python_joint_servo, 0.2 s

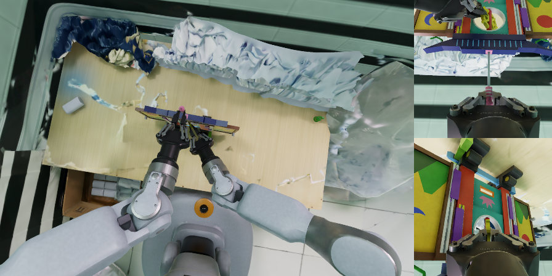R joints -139 -69 77 109 -65 -15 -32, 558 97 176, 68 53 -51, -61 79 0, 8. L joints 97 61 -67 -123 26 14 45, 576 112 368, 86 -3 -50, 3 100 0, 13. Camera 473 15 987, 6 2 -100, 15 -99 -1
right.servo_j([-2.434, -1.213, 1.346, 1.897, -1.139, -0.259, -0.562])
right.gripper.move(0.008)
left.servo_j([1.697, 1.065, -1.174, -2.148, 0.450, 0.253, 0.785])
left.gripper.move(0.013)

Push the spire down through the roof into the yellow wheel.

right.gripper.move(0.000)
left.servo_j([1.704, 1.067, -1.171, -2.150, 0.454, 0.260, 0.784])
left.gripper.move(0.000)
